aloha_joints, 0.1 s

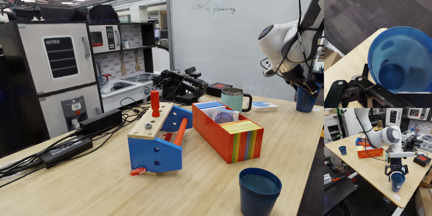R joints -27 43 -13 -109 -46 134 -46, 369 -463 79, -47 -46 -75, -72 70 2, 89. Camera 302 567 360, 61 -70 -36, -76 -64 -5
[-0.466, 0.753, -0.230, -1.899, -0.811, 2.344, -0.808, 1.00]

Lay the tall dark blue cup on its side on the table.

[-0.465, 0.753, -0.230, -1.899, -0.811, 2.344, -0.808, 0.95]
